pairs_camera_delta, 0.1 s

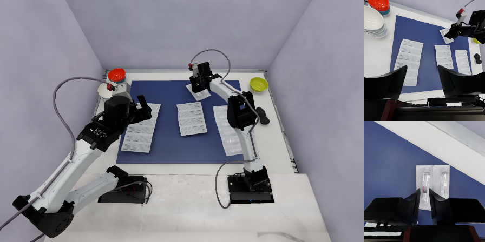R 84 -204 1037, -34 -15 93, 87 -43 25, 26. L -185 -45 707, 10 -50 86, 96 -17 -21, 90. Camera 851, 0 -48 -88

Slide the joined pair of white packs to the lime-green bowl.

R: position x=+68 y=+5 z=+6 rotation rx=-1.8 ry=+2.1 rz=-0.3 grip=-2 | L: position x=+0 y=+0 z=+0
